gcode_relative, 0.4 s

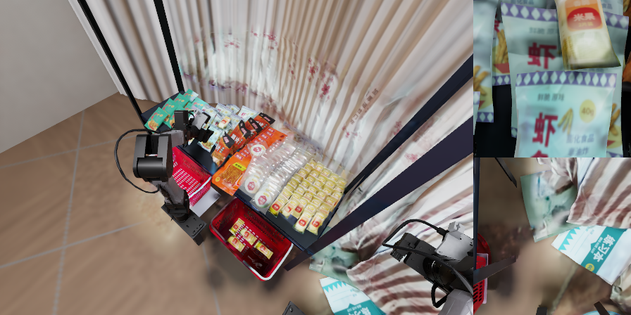R 275 -354 306, 45 1 -89, -1 -100 -1, 94. L 359 511 127, 83 10 -55, 4 -99 -11, 78. Camera -85 -67 867, 45 38 -81, 65 -76 0

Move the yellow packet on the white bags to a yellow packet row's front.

T2 G91 G1 X18.5 Y-8.1 Z15.5 A-1.0 B10.0 C2.8 S69.3
